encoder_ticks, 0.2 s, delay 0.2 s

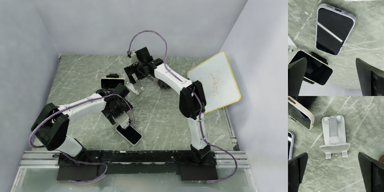R joints 35 124 109 -35 -3 -3, 443 18 139, 49 41 -77, 64 -77 -1, 87. L joints -42 85 54 -43 -3 100, 262 133 91, 24 -15 -96, -61 75 -27, 86. Camera -199 26 965, 52 -5 -85, -1 -100 5
2447,3461,3291,1646,2008,2009,87,1574,3015,2661,1563,2010,3183,86

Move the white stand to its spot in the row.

2450,3480,3275,1672,2002,2002,87,1547,3054,2710,1410,2031,3258,87
